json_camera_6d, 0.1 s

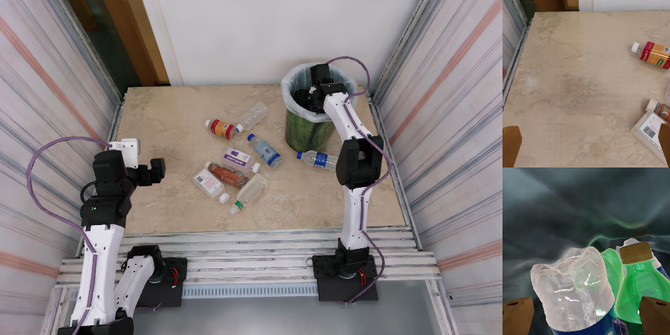R 205 -231 1066, -12 -6 99, 95 29 14, 71. L -321 -15 818, -4 -44 90, 100 -5 3, 92. Camera 969, 0 -49 -87
{"right": {"position": [0.205, -0.231, 1.066], "rotation": [0.295, -0.955, -0.020, 0.947, 0.290, 0.136], "gripper": 0.071}, "left": {"position": [-0.321, -0.015, 0.818], "rotation": [-0.028, -0.897, -0.440, 0.999, -0.045, 0.027], "gripper": 0.092}}

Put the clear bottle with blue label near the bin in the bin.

{"right": {"position": [0.209, -0.234, 1.061], "rotation": [0.304, -0.952, -0.034, 0.947, 0.298, 0.122], "gripper": 0.071}, "left": {"position": [-0.321, -0.015, 0.818], "rotation": [-0.029, -0.897, -0.440, 0.999, -0.045, 0.027], "gripper": 0.093}}
